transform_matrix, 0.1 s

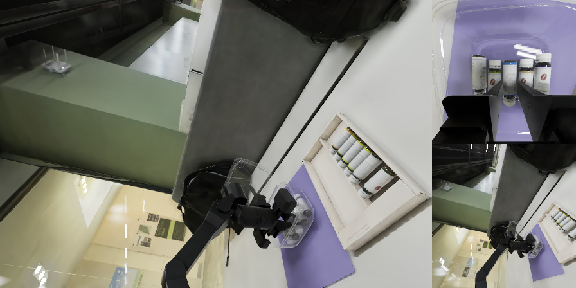R 538 101 29, 20 12 -97, 25 -97 -7, 20. Camera 195 -382 390, 78 61 -13, 5 -28 -96
matrix: 0.947 0.251 0.201 0.538 0.229 -0.965 0.124 0.101 0.225 -0.071 -0.972 0.029; gripper: 0.020

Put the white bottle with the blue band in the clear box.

matrix: 0.948 0.250 0.199 0.538 0.229 -0.966 0.123 0.100 0.222 -0.071 -0.972 0.027; gripper: 0.033
